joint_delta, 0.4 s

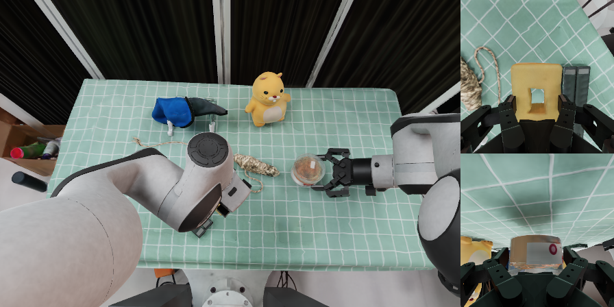R joints -9 28 -16 -132 68 107 -24, 447 -260 62, 12 85 -51, -99 15 2, 82. L joints -11 3 -20 -151 3 152 52, 369 33 97, 0 2 -100, -76 65 1, 56. Camera 199 -15 845, 36 1 -93, 2 -100 0

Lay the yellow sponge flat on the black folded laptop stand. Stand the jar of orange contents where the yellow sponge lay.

R495462487453455488468478 L534445536434450522606480
